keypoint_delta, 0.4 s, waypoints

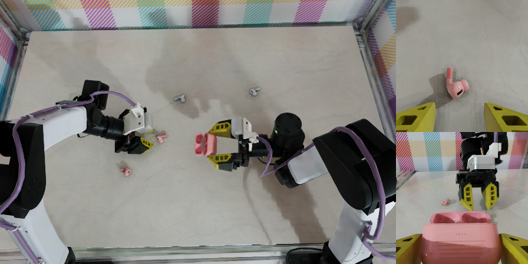R 31 708 294, -100 7 5, 5 1 100, 60. L -140 784 349, 76 65 6, 11 -5 -99, 40. Camera 812, -1 91 42, 100 1 0

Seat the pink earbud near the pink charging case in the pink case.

R500500500502500541498500460 L521515505500501497501498506
